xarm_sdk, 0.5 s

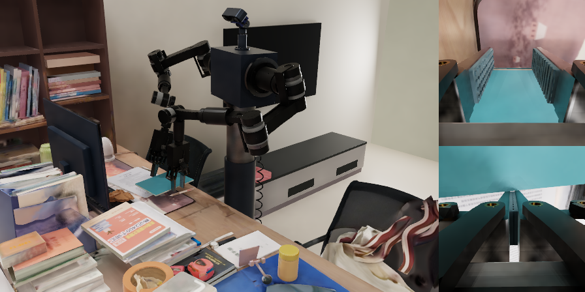R 472 -71 76, 35 12 -93, 88 31 37, 0. L 413 98 71, 2 -8 -100, 94 34 -1, 40. Base. Head 0 49. Camera 964 1667 863, -41 -85 -34, -90 43 0
right.set_servo_cartesian([472.2, -71.5, 76.0, 158.3, 0.0, 109.5])
right.set_gripper_position(0)
left.set_servo_cartesian([413.4, 97.8, 71.0, -179.7, 4.8, 110.2])
left.set_gripper_position(406)
base.move(0.0, 0.0, 0.0)
head.move(-0.1, 49.1)

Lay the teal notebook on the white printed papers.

right.set_servo_cartesian([471.1, -70.3, 75.6, 158.3, 0.0, 109.5])
left.set_servo_cartesian([413.3, 96.6, 71.1, -179.6, 4.9, 110.2])
left.set_gripper_position(409)
base.move(-0.8, -14.9, -2.0)
head.move(0.0, 49.0)
